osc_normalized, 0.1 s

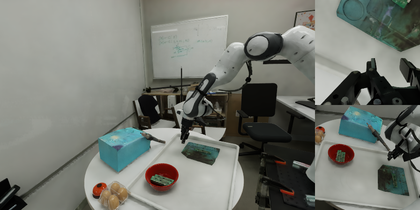R 651 -125 77, 21 9 -97, -52 85 -3, 44. Camera 302 740 590, 50 -82 -27, -86 -51 -5

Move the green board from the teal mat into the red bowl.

[-0.085, -0.022, -0.015, -0.003, 0.043, -0.097, 0.00]
